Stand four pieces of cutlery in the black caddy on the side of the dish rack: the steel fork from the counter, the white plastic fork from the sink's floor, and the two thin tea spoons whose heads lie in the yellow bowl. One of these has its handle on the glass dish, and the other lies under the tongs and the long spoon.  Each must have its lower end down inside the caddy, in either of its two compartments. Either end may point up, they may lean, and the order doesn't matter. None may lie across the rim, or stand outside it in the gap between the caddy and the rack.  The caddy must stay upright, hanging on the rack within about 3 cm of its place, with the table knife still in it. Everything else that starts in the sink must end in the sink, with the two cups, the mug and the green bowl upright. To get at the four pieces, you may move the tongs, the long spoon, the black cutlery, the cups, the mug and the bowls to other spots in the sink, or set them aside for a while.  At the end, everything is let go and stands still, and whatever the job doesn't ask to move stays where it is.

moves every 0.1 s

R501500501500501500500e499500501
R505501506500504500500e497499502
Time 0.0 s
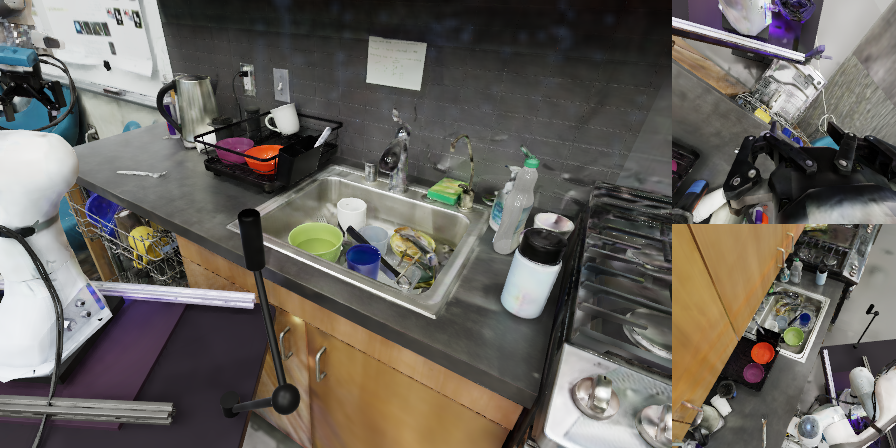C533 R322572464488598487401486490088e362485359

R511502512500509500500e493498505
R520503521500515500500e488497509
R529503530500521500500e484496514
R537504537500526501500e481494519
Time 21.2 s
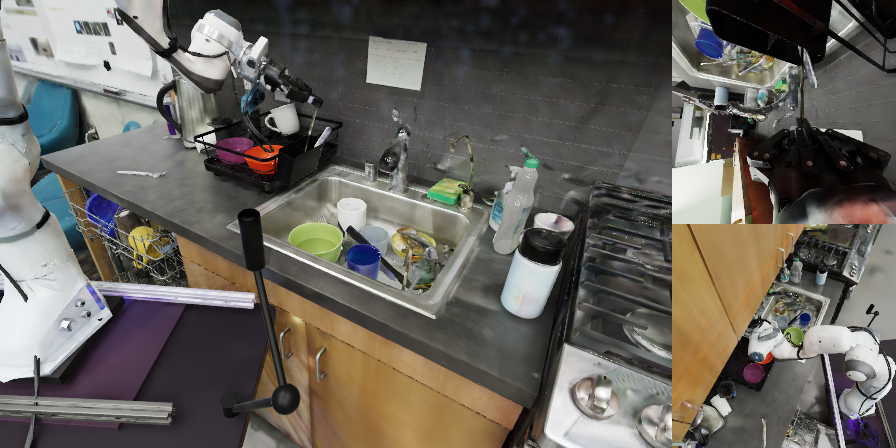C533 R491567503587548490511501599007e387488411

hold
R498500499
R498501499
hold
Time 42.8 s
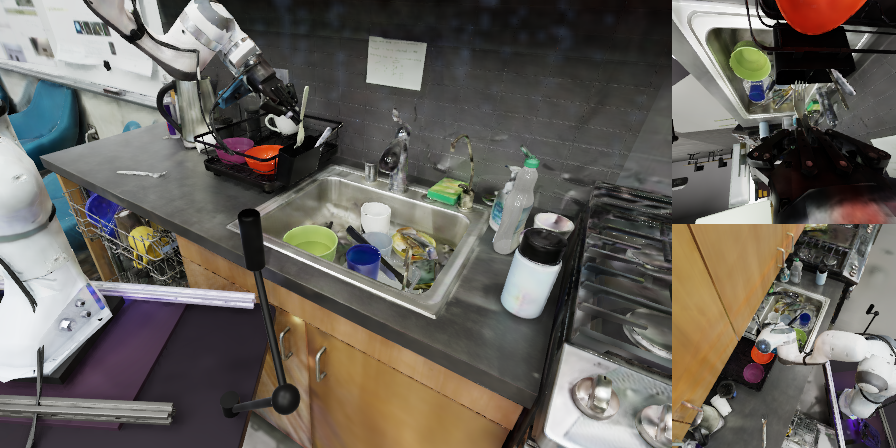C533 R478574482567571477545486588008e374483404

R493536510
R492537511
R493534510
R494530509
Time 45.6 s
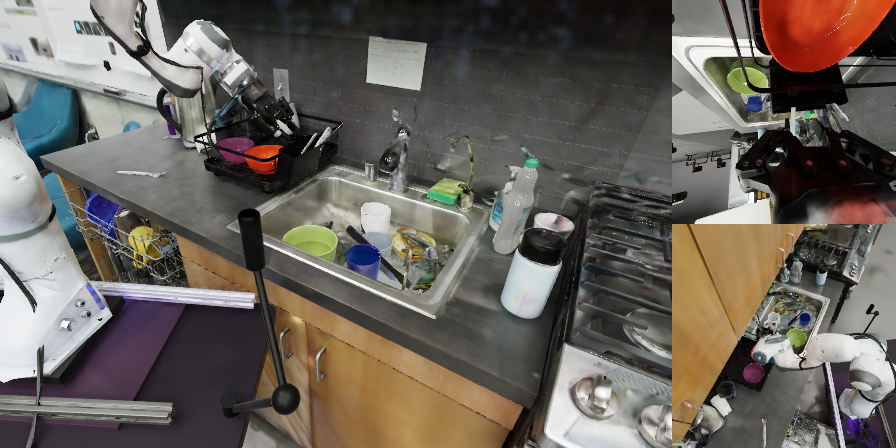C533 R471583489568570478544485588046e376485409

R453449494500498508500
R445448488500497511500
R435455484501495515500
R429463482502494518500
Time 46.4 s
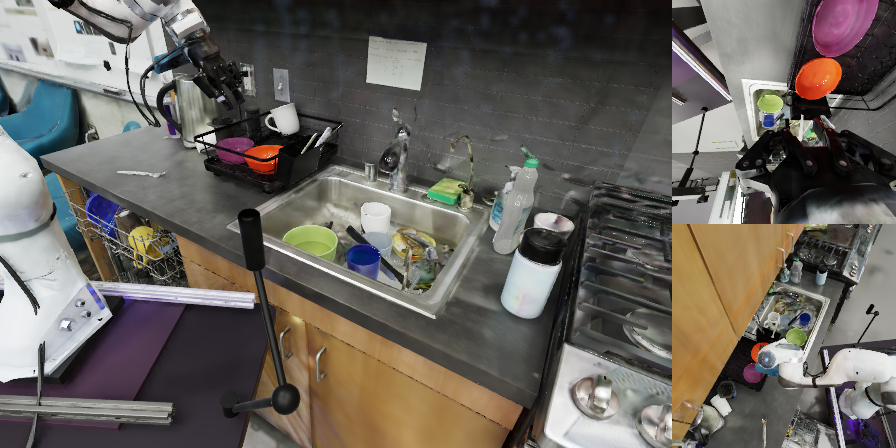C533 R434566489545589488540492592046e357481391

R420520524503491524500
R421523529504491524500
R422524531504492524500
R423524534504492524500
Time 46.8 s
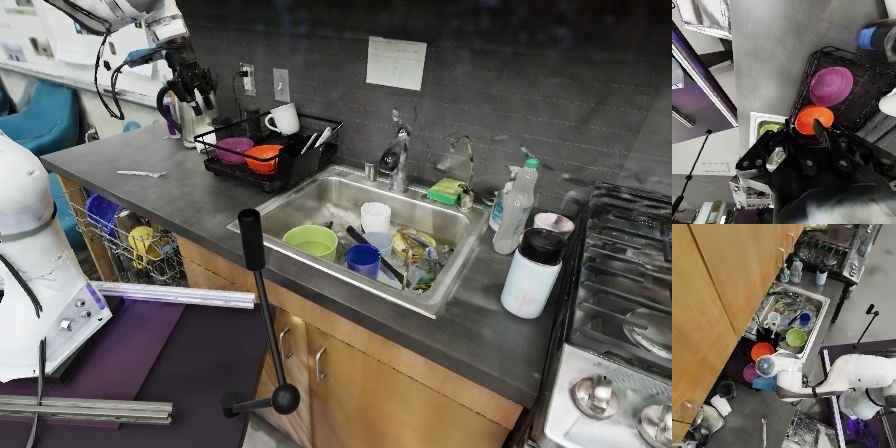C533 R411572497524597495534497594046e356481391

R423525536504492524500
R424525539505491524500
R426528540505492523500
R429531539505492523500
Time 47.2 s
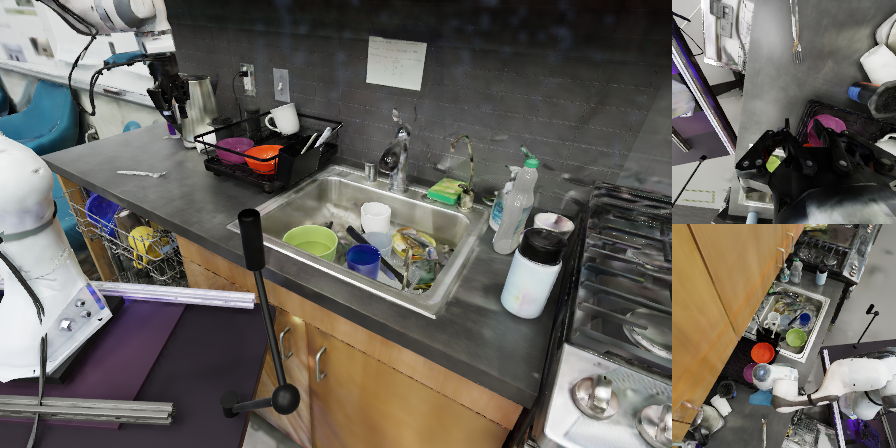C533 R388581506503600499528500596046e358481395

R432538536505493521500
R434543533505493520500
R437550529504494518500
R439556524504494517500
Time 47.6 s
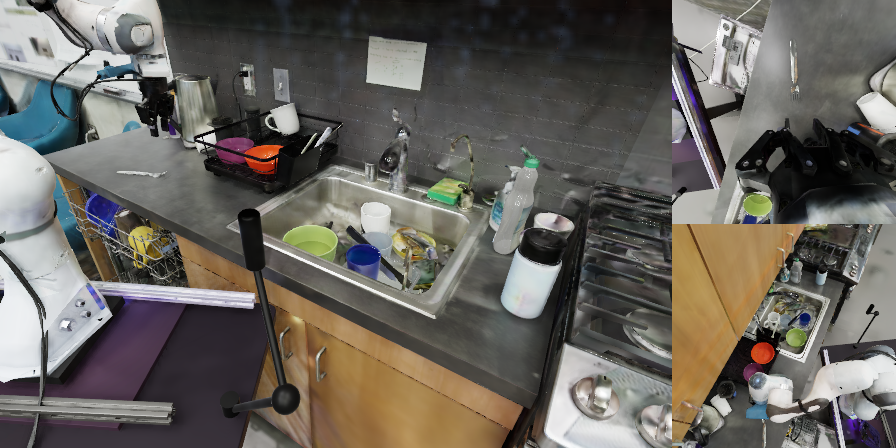C533 R369594514485599502522501598046e362482404

R446553520504495515500
R452549517504496514500
R462538515503497511500
R470529513503498509500
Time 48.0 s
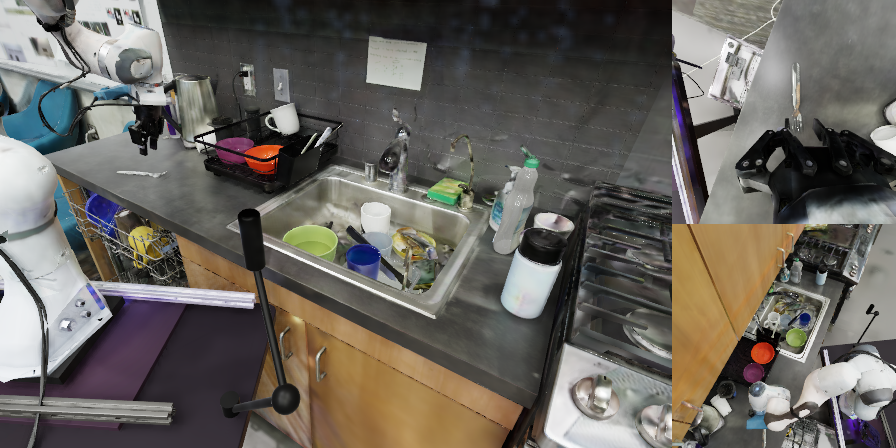C533 R356609517474596503518501598046e365485413

R481516510503499506500
R488506508502499504500
R493500507502500503500
R495497507502500503500
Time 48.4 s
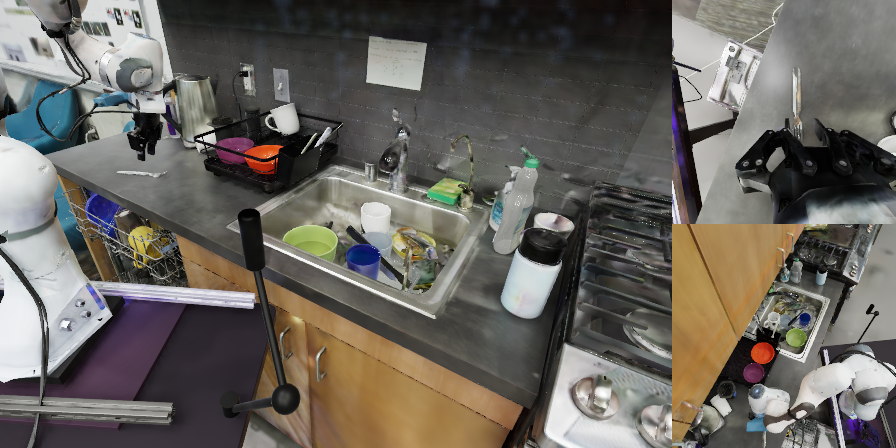C533 R353612518472596503517502599046e366486416

R495497507502500503500
R495497507502500503500
R496497506
R497498505
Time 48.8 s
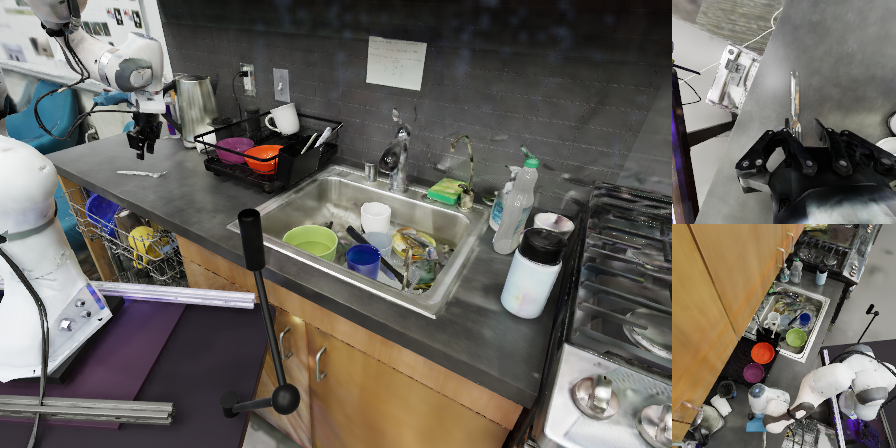C533 R352612519470595505517501599046e366486416

R499499503
R501500502
R502501501
hold
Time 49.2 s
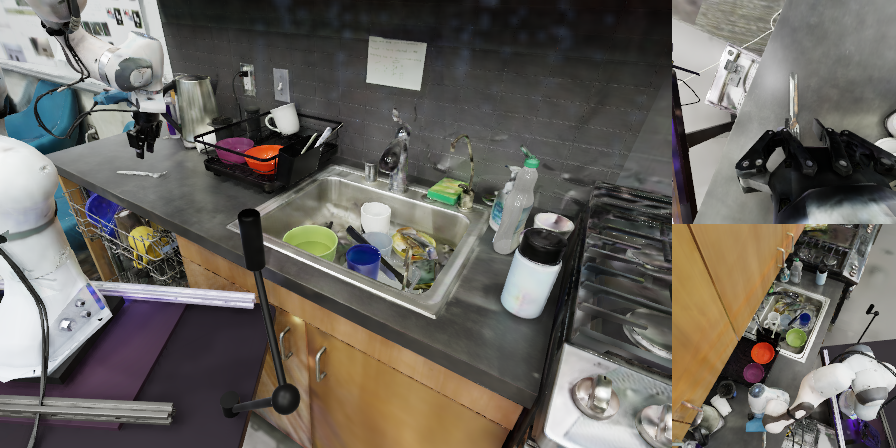C533 R352611519469595505517500599046e366486416

hold
hold
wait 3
R498504499
R497508499
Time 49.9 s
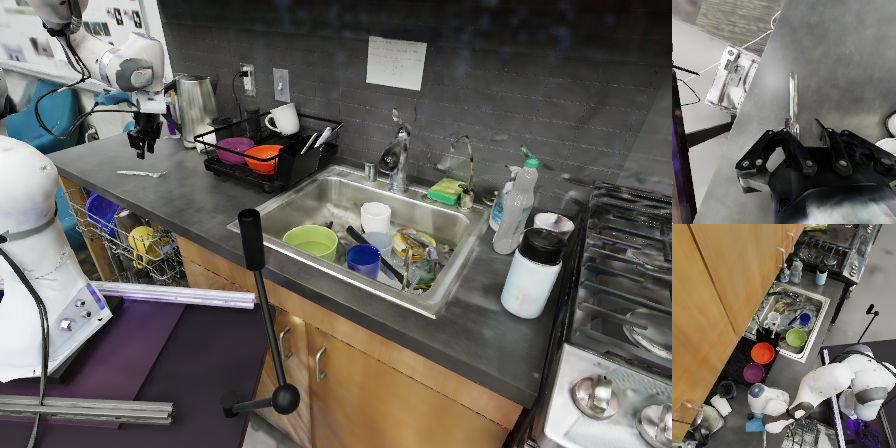C533 R352612519469595505517500599046e367486417

R494516499500499500500
R492523498
R489531498
R488536496501499499500
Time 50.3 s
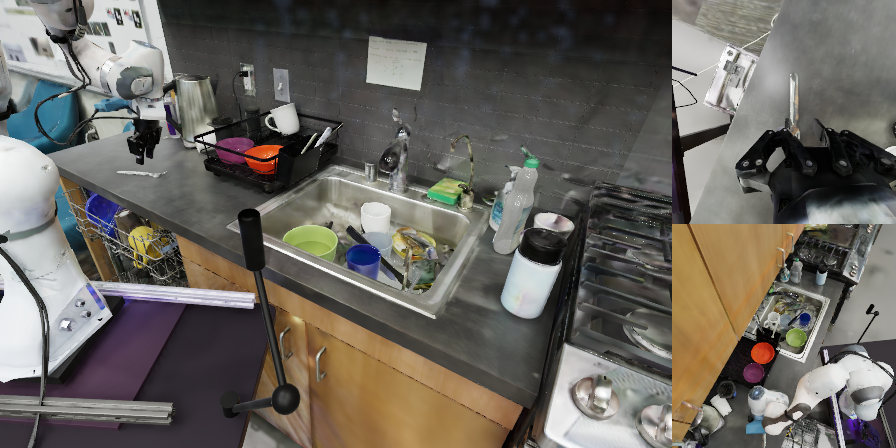C533 R349618520468595505516500599046e368488421

R488535495
R490531494500498499500
R493522495
R496515496
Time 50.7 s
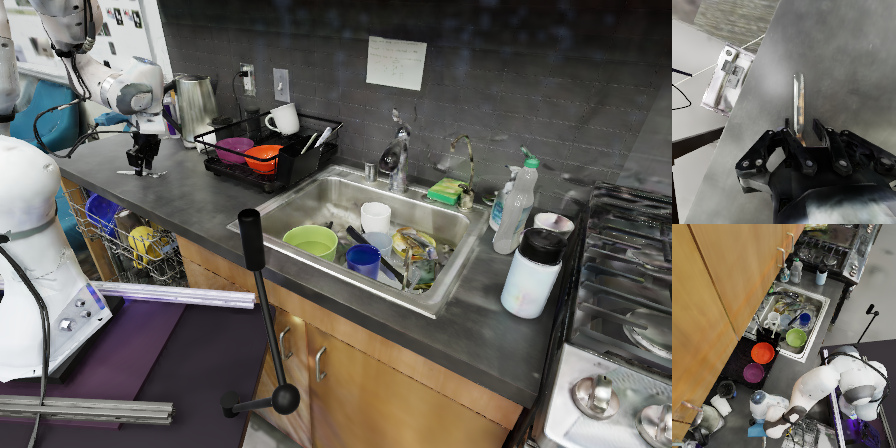C533 R346627520467594504516501599046e369491426

R498508497
R499504497
R499504497
R499504496
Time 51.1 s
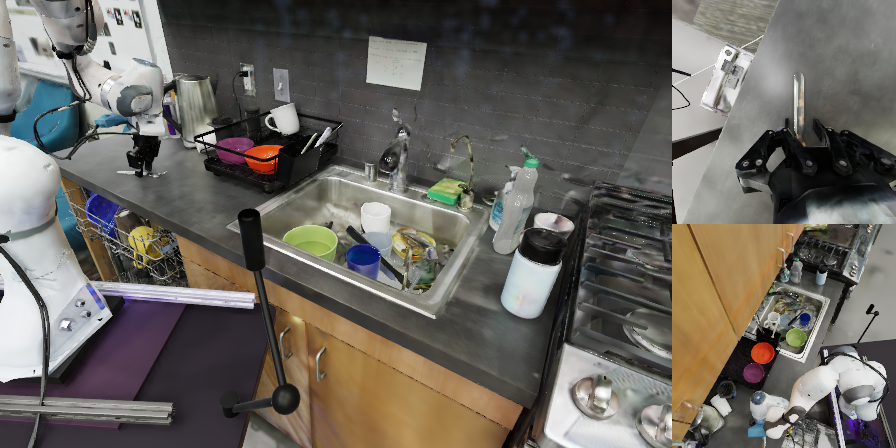C533 R346627520468594505516500599046e370491427

R499504496
R500504496
R500504496
R500504496
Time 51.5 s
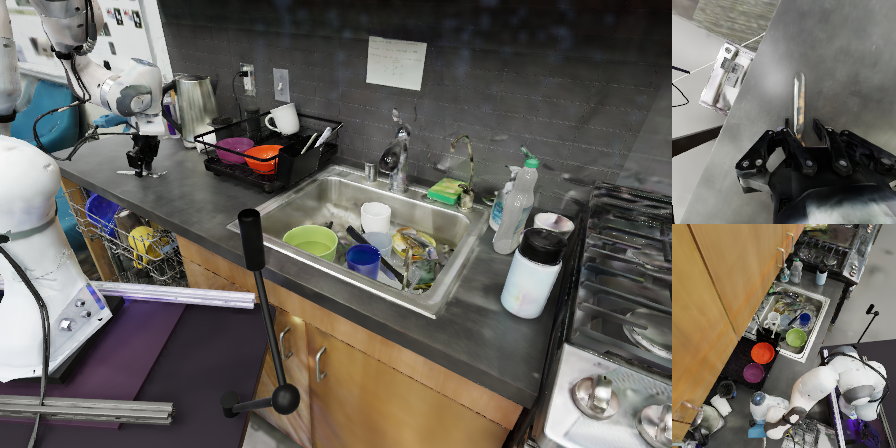C533 R346627520468595505514500599046e370491427

R500504496
R500504496500501499460
R500504496500501499460
R501501495500501499460
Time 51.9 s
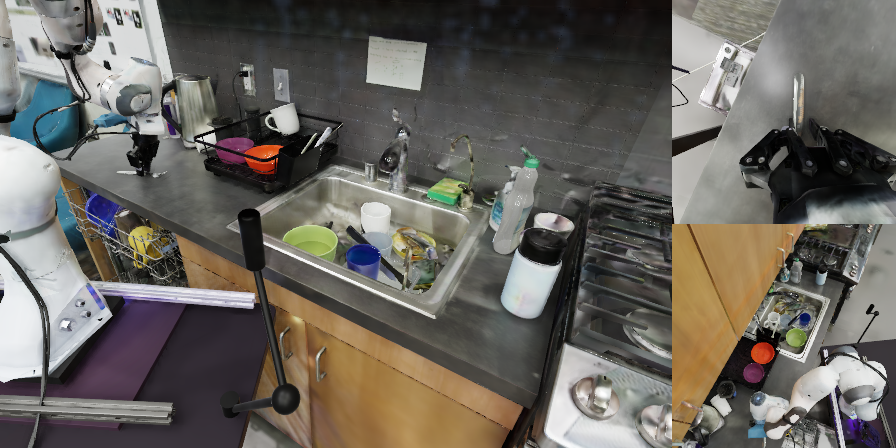C533 R346627520468595505514499599028e370491427

R500500500500500500500
R500500500500500500510
R500500500500500500515
R500500500500500500515
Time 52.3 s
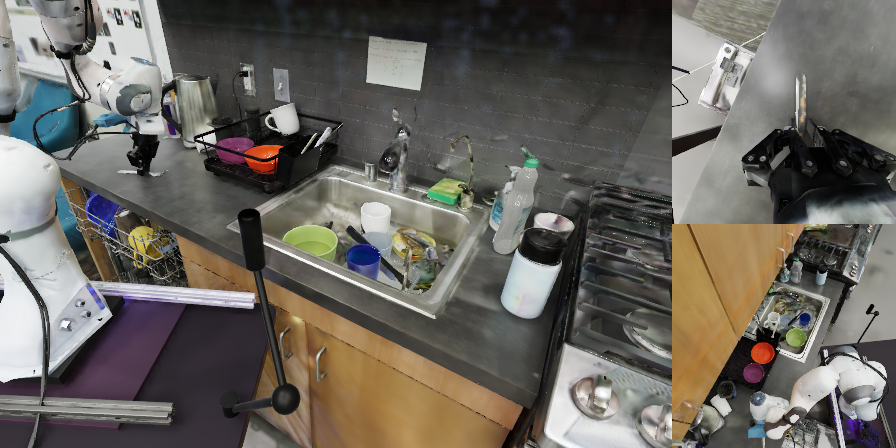C533 R346627520468595505514499599029e370491427

R500500500500500500507
hold
hold
R500499500500500500468
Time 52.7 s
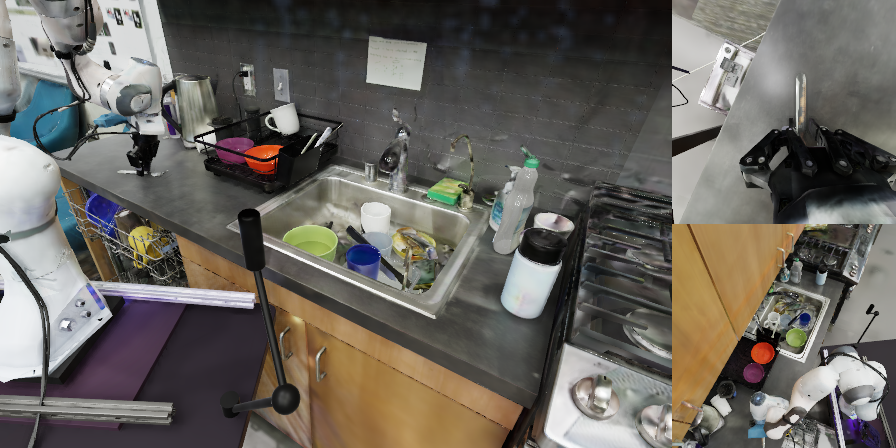C533 R346627520468595505514499599031e370491427

R500499500500500500468
R500500500500500500471
R500497499500500500481
R500497499500500500483
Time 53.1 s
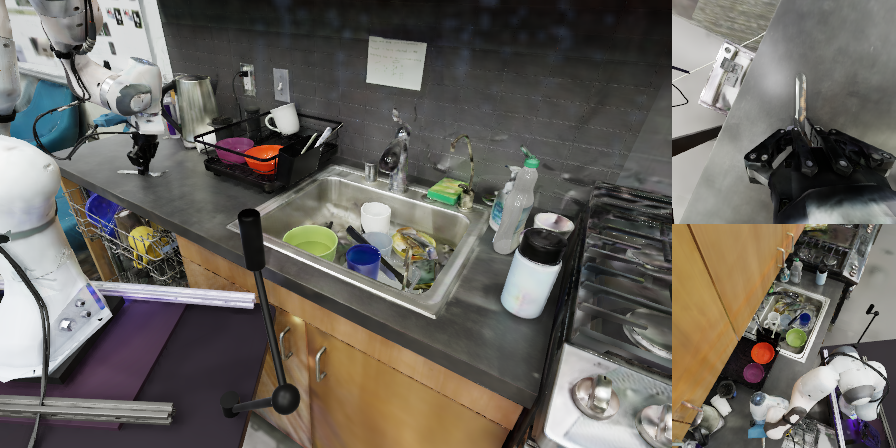C533 R345626520468595505514499599017e369491427

R500497499500500500483
R500497499500500500483
R500497499
R500497499
R500497499
R501497499
R501497499
R501497499
R501498499
R501498498
R501499498
R501500498
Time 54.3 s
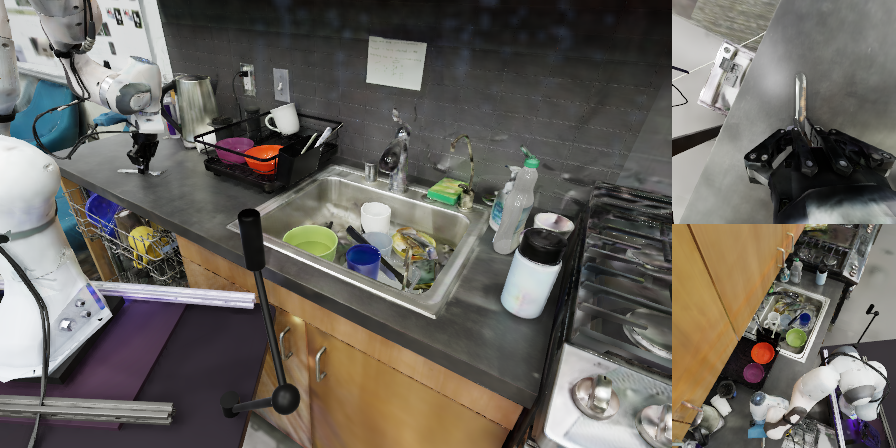C533 R346626521469595505514499599017e369491426

R500500497
R500500497
R499500497
R500500498
hold
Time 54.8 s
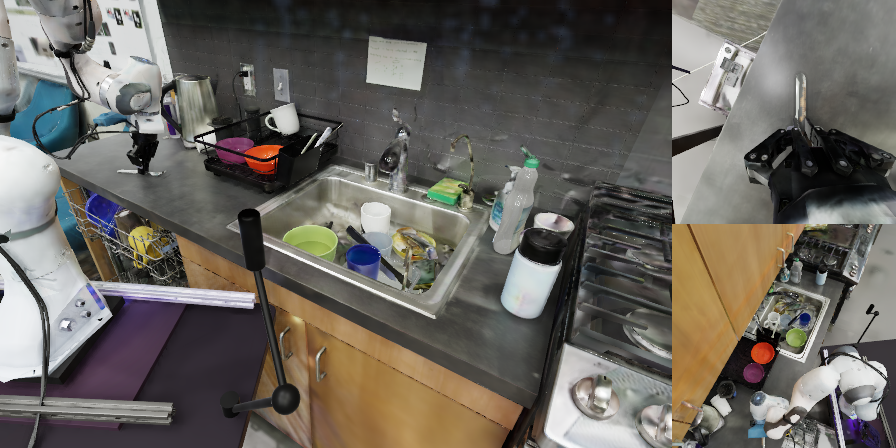C533 R346626520468595505514499599017e369491426

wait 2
R501494499
R503489498499501499490
R510477497499502496490
R517466496498503494490
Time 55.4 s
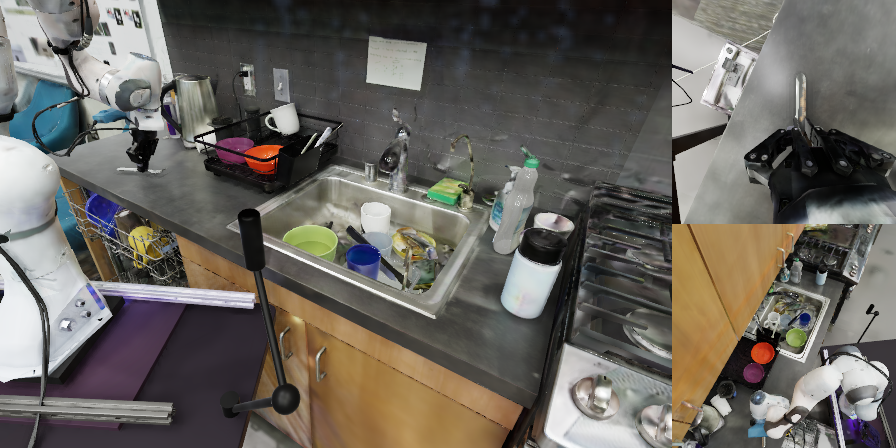C533 R347623519469595504514500599017e368489423

R529452495497504489490
R539442494496504486490
R550435494496505482490
R557432496497505480490
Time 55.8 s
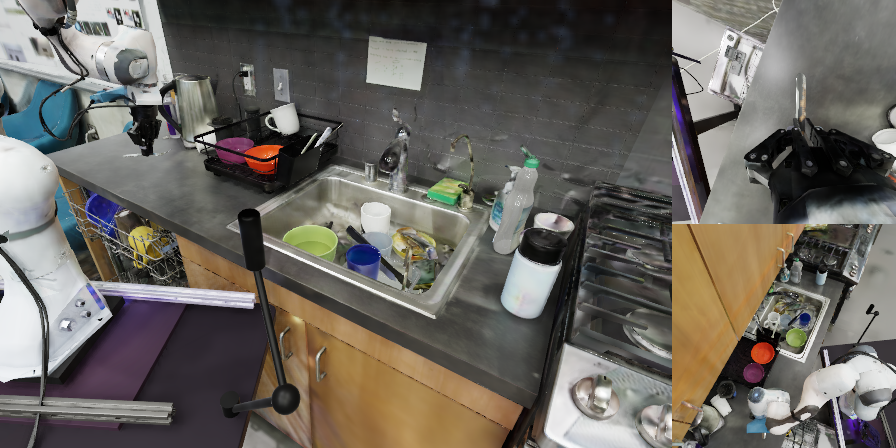C533 R357607516482598501517502599017e364485413

R564436496497505479490
R568441496498505479490
R573449496498504479490
R577454496499504479490
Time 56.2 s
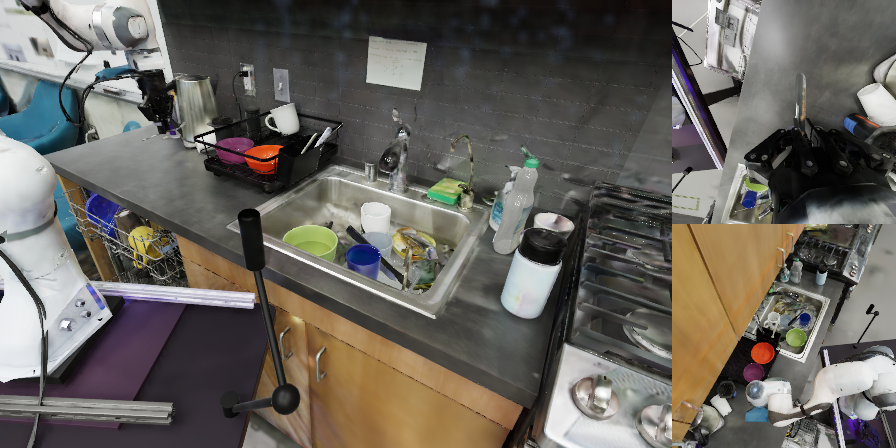C533 R377589513504600499520501598017e361482403

R580459496499503479490
R582461496500502478490
R582462496500502478490
R582462495500502478490
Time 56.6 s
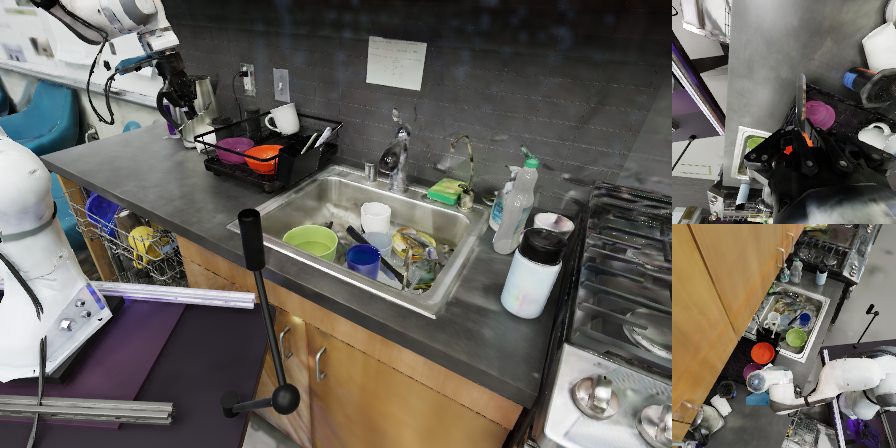C533 R402577509526596497522497598017e359481398

R581462496500502479490
R581461496501502479490
R582461497501501479490
R582461497501501479490
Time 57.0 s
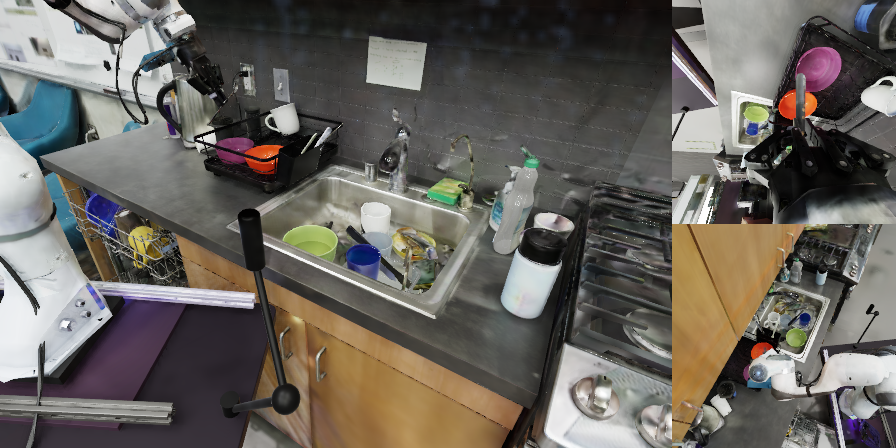C533 R427566504547588495522494597017e359481397

R582466498501501479490
R582471500501501479490
R583482502501502481490
R584492504501502482490
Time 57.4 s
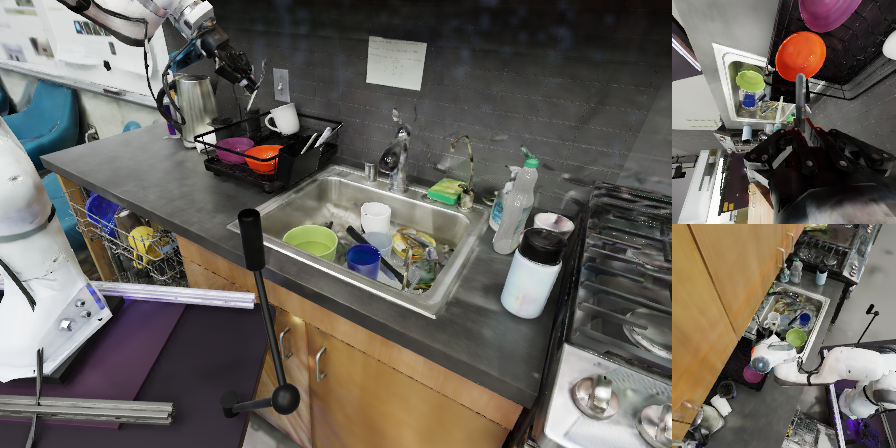C533 R451557498565576491524491597017e361481397

R586507506501503484490
R588518507501504485490
R581524509501504488490
R573525512501503490490
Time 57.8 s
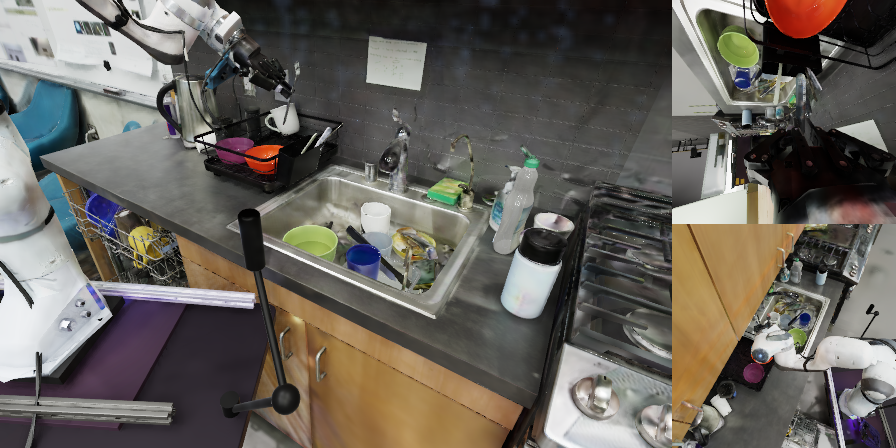C533 R474559493575564485528489595017e370482403

R559521515501502492490
R547517517502500494490
R531512518502499496490
R519507519502498497490
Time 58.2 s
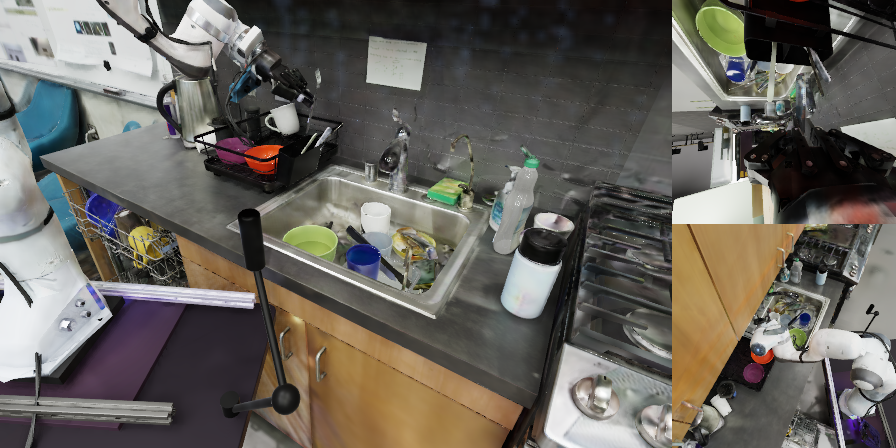C533 R486563492578560482531488594017e378485407

R512505519502498498490
R509504518502498499490
R507504517502498499490
R507505516502498499490
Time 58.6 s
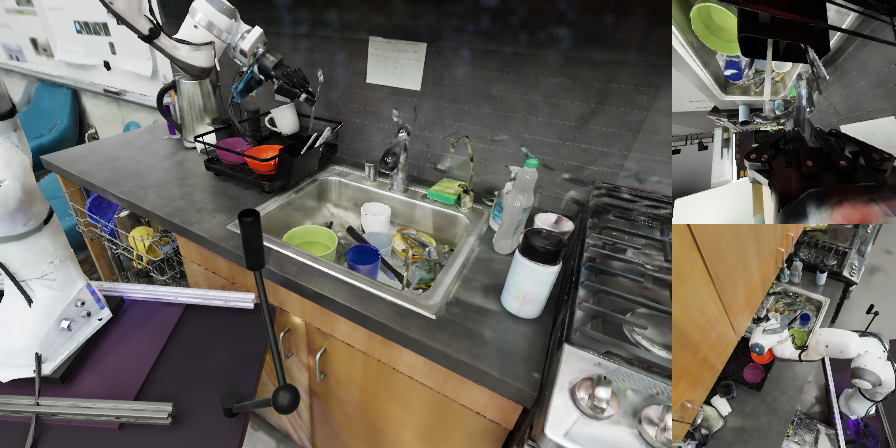C533 R487563493579559483531487594017e379485408

R506506514
R504505511
R503503507
R502500503
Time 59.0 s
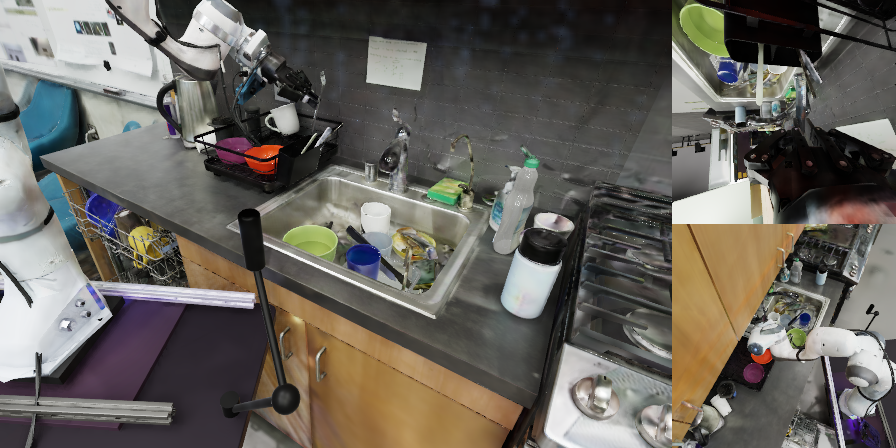C533 R489565497579559484529486595017e381486410

hold
R499498498
R499499498
R498499498
R498499498
R498499498
R498499497
R499499497
R499499497
R498499497
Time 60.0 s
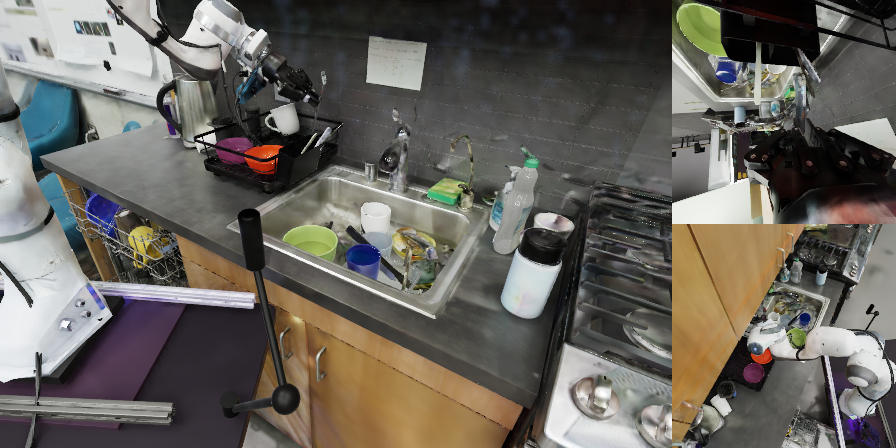C533 R489565497579559485529485595017e381486410

R498500498
R498500498
R498501498
R499501498
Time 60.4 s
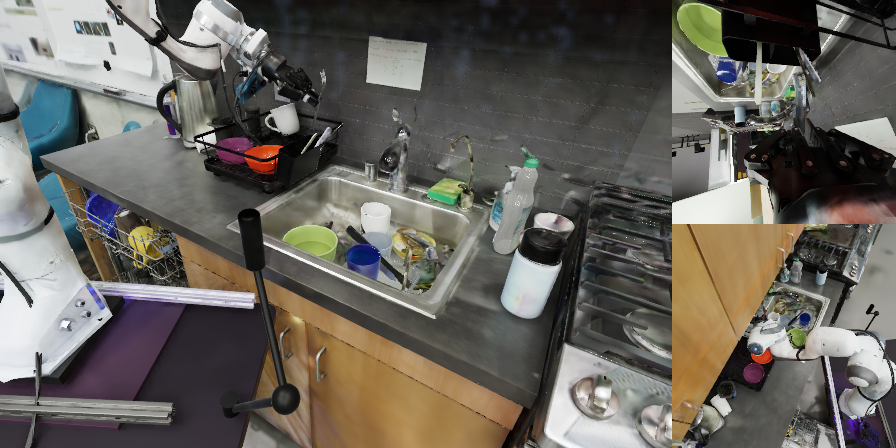C533 R489564497580559485529485595017e381486410

hold
hold
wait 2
R499504501500499501490
R499508502
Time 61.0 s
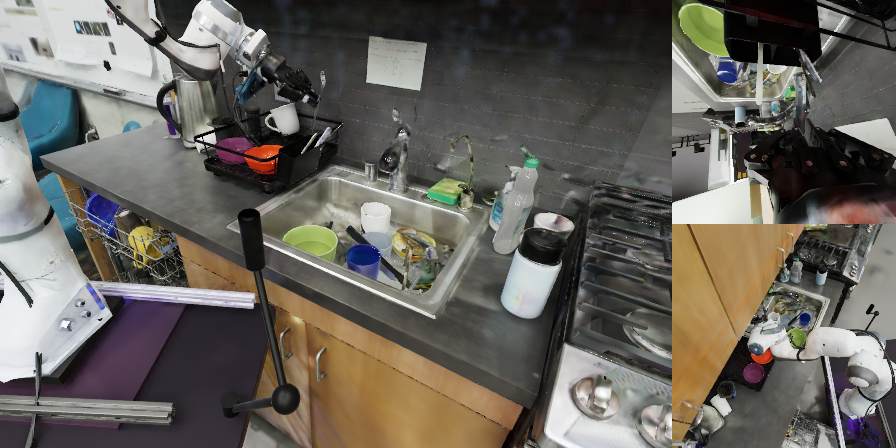C533 R488565496579559485529486595017e381486410

R497516503501498501490
R497522505501497502490
R496530507501496502490
R497535508502496503490
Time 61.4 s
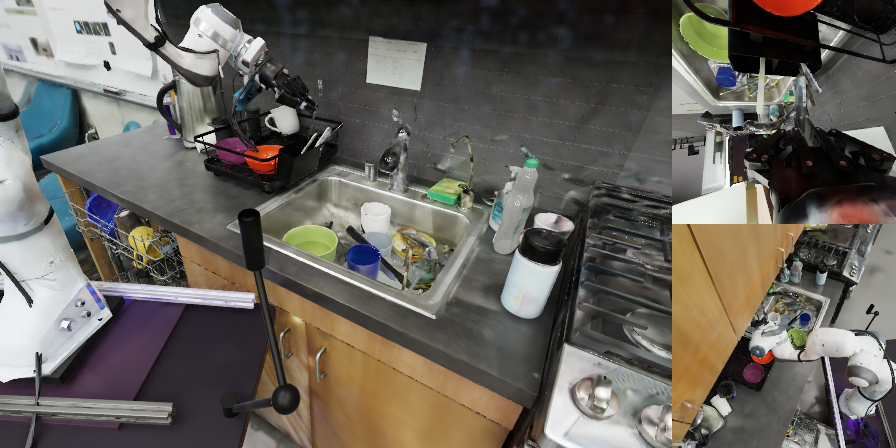C533 R486570497579560488526486596017e381486410

R497540510502496503490
R497542510502496503490
R498539510502496503490
R499535510502496502490
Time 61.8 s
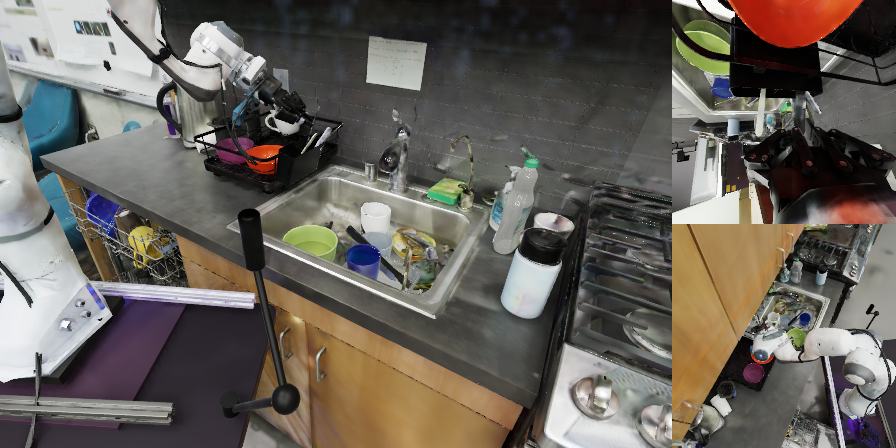C533 R484581499578563493521485597017e384487412

R500527509502497502490
R501522508
R502514506
R503508505
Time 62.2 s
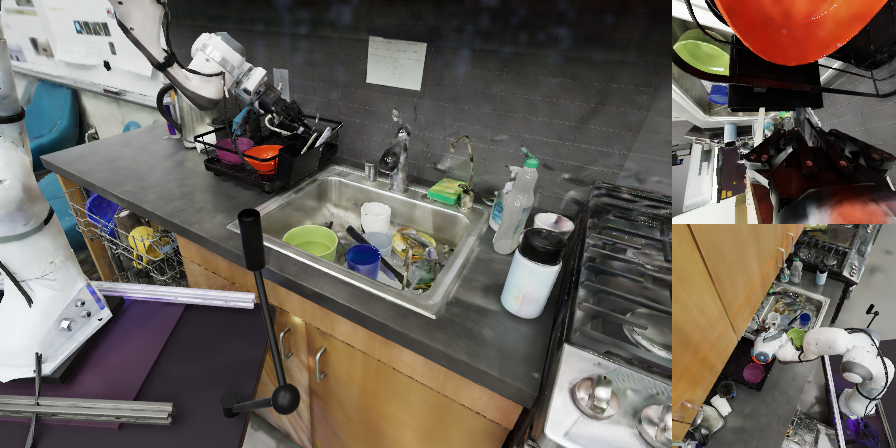C533 R483587500577564495519485597017e386488413

R504505505
R504504505
R504504504
R504504504
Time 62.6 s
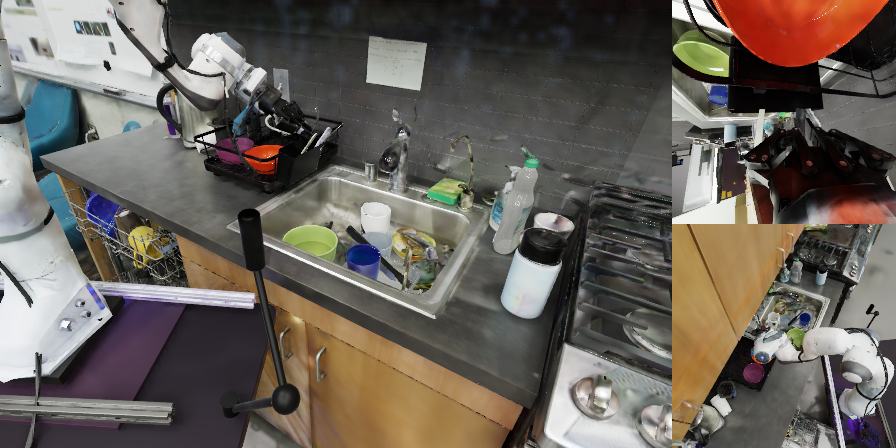C533 R483587500577564495519484597017e386489413

R504503504
R504502504
R503501504
R503499504
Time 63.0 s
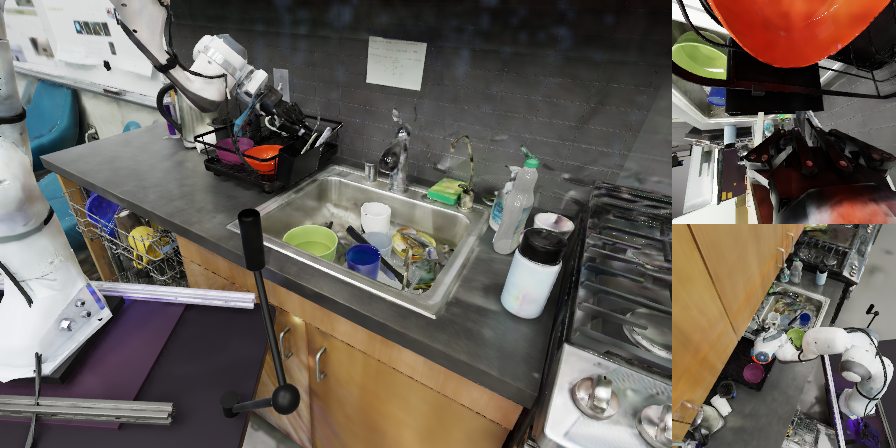C533 R484588501577564495520484597017e387489414

R501499504
R500499502
hold
hold
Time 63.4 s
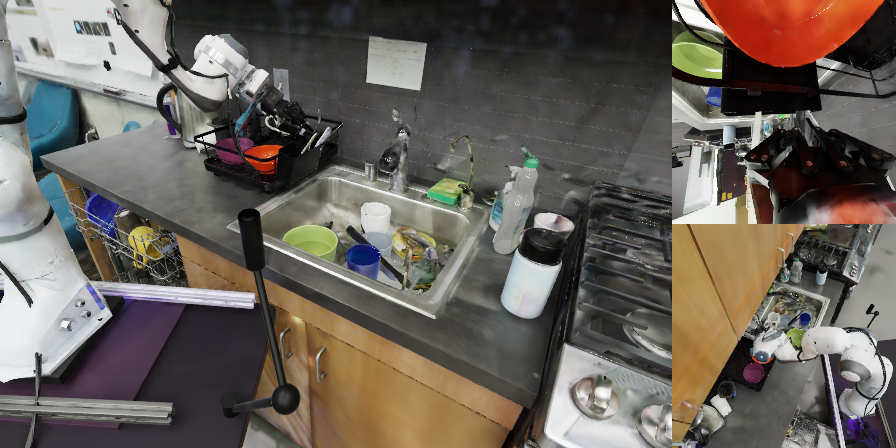C533 R484588502577564495520484597017e387489414

hold
R500499499500500500516
R500499499500500500516
R497496499499500500516
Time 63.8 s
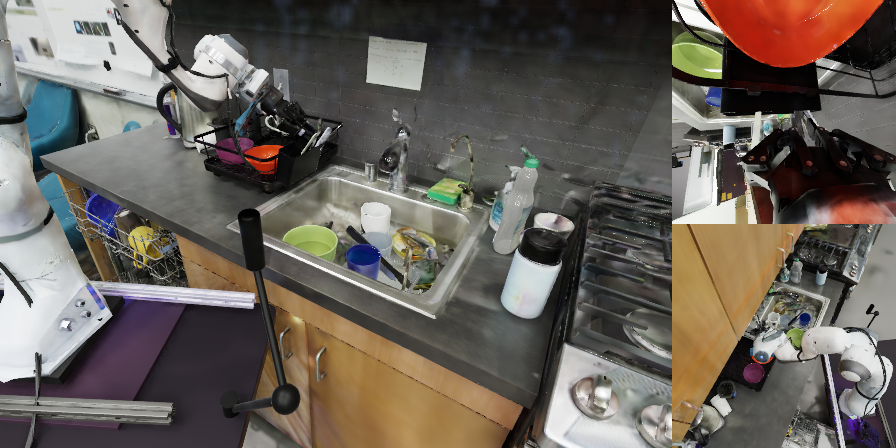C533 R484588502577564495519483597029e387489414

R493493500499500500508
R486484500499500500492
R481475498499500500492
R475464489499503501492
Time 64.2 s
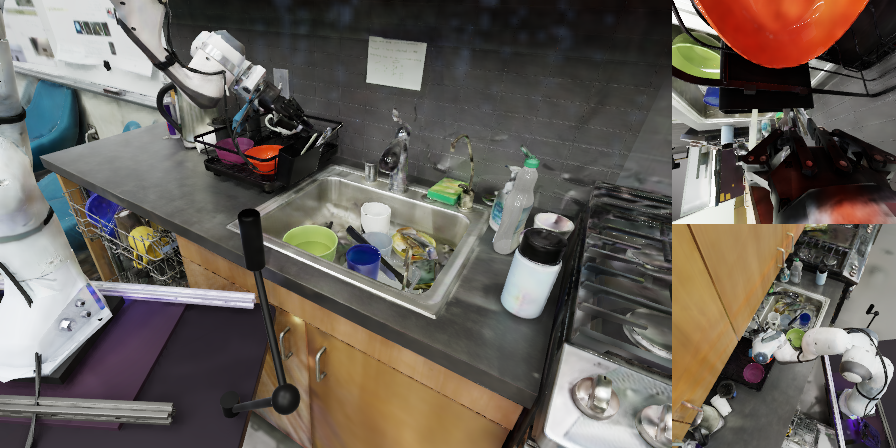C533 R482585504577564497518482597025e385488413

R471457479498506503500
R470456461498511506500
R471457446498515508500
R477463428498520511500
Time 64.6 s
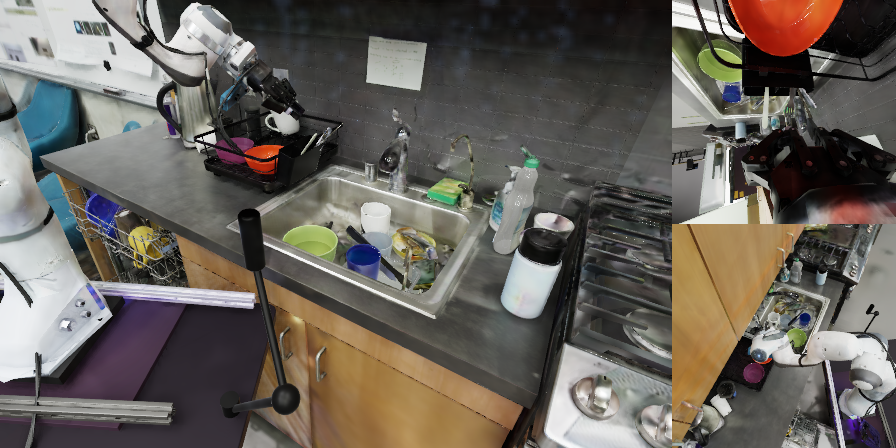C533 R476572497573568489530483594025e377485407

R482469415498524514500
R485474407499526516500
R487477405499528517500
R491482407502528518500
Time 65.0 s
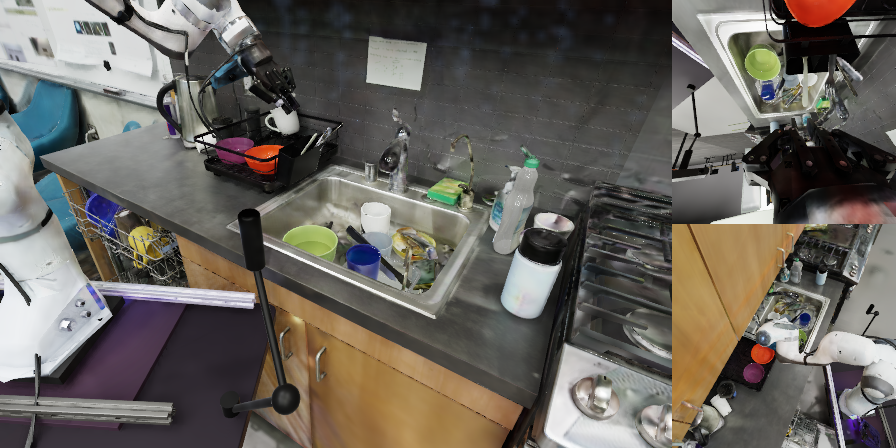C533 R475563473557577470557489581025e368482400

R493487411504528518500
R502498419510526517500
R509506426514526516500
R521520435521525515500
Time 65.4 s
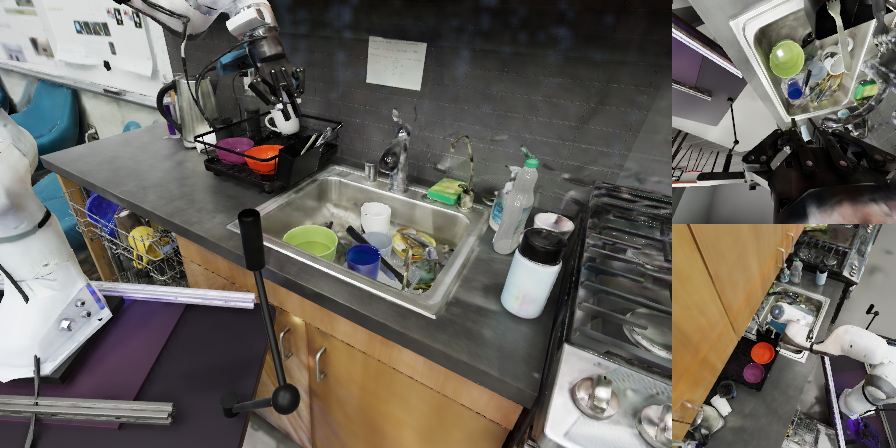C533 R479561448535587465579492560025e366481395

R528530441525524514500
R538539449530523511500
R543546453533523510500
R546550457533523508500
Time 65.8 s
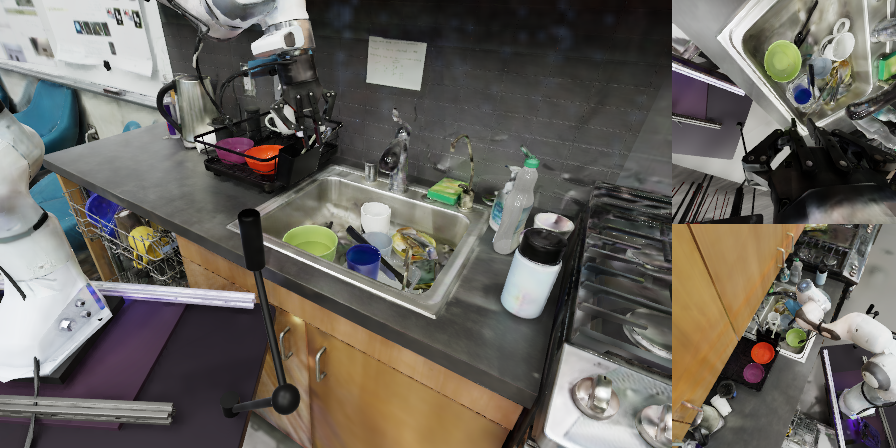C533 R491571430519597486593487535025e372481393

R548551459533523507500
R550552463529522505500
R552552466525521503500
R555554471518520499500
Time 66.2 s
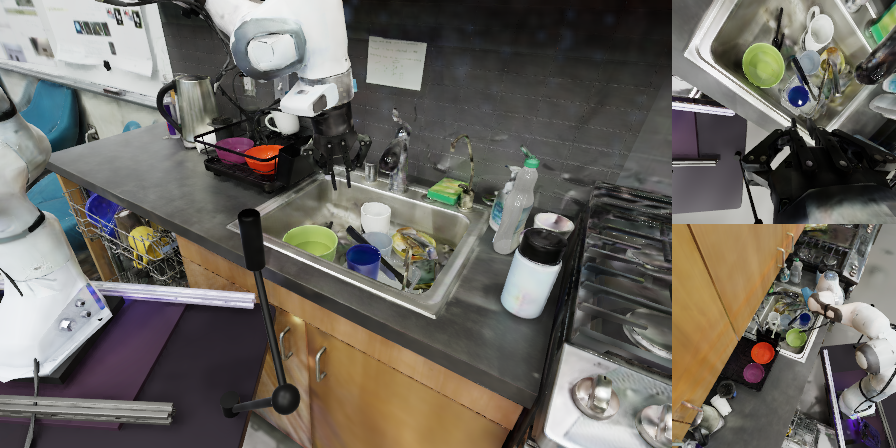C533 R506587416514598511599485507025e386484392

R557555475513519496500
R558559479507517494500
R558561480503516492500
R556561483501515492500
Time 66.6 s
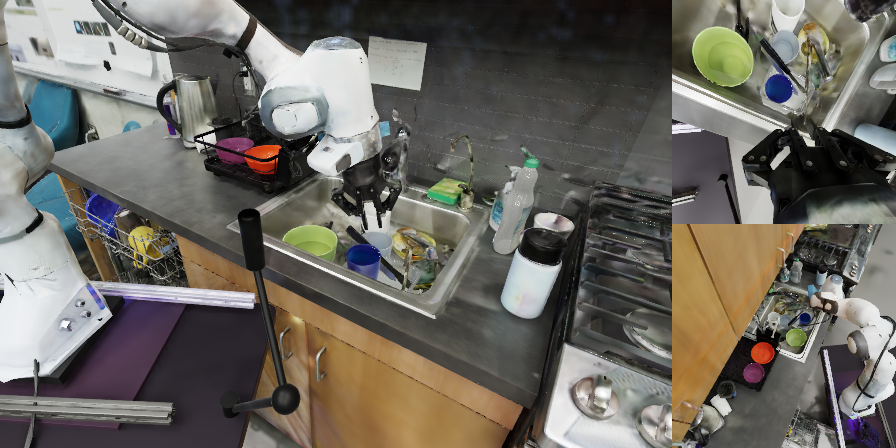C533 R522604407524596513597478490025e401491393

R553560486500515492500
R545556492500513494500
R539552497500511495500
R530545504500508497500
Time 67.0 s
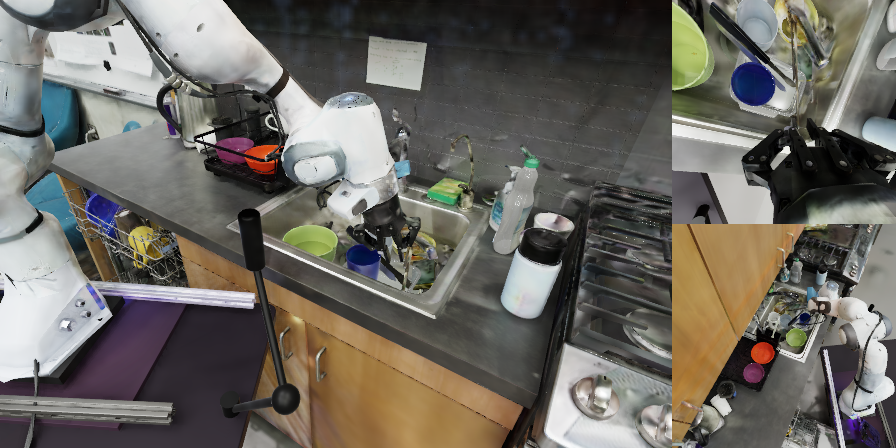C533 R534622404531595509594471480025e415501395

R523540509500506498500
R517531511501504498500
R512525511501503499500
R509516509
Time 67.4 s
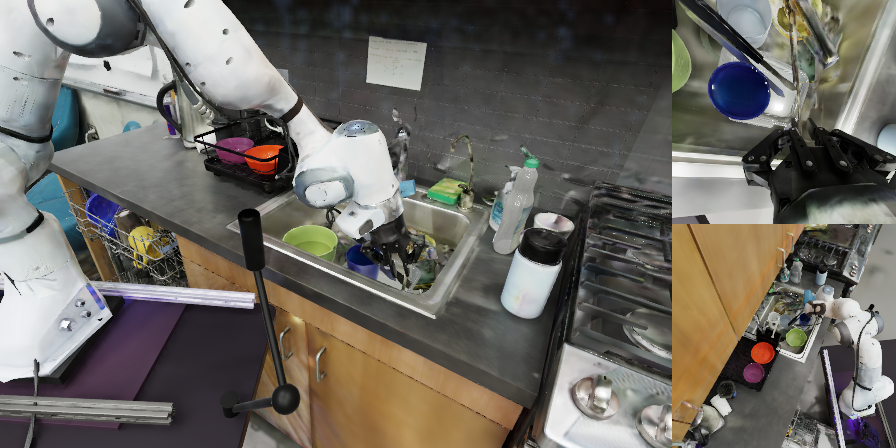C533 R538633407532594508593470478025e422508397

R507511507
R506504506
R504501504
R503499504
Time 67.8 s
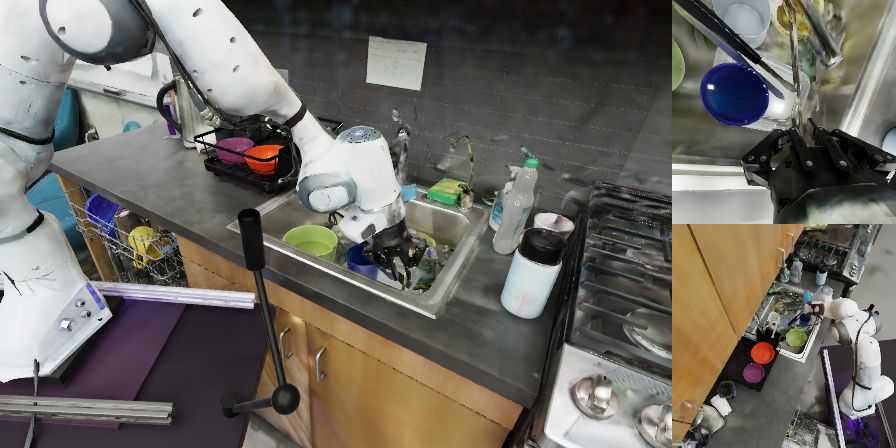C533 R539635407532594508593470478025e424510397

R502499503
R501499503
R501499503
R501500503
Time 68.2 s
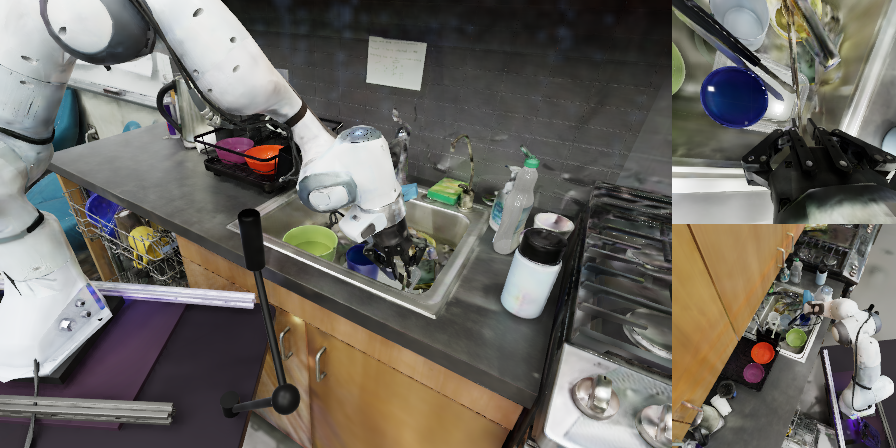C533 R539635408532594509593471476025e424510398

hold
hold
R501500498
R500500498
